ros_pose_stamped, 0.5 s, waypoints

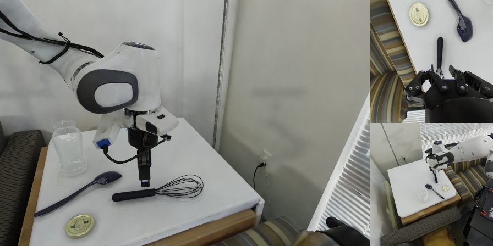R 682 -28 84, 0 1 -100, 74 67 1, 55. Camera 334 -360 492, 76 47 -45, 54 -84 4
pose: {position: {x: 0.6818, y: -0.0280, z: 0.0837}, orientation: {x: 0.406, y: 0.914, z: 0.003, w: 0.001}}
gripper: {position: 0.0549}

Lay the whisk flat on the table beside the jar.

pose: {position: {x: 0.6800, y: -0.0287, z: 0.0830}, orientation: {x: 0.405, y: 0.915, z: -0.004, w: 0.001}}
gripper: {position: 0.0558}
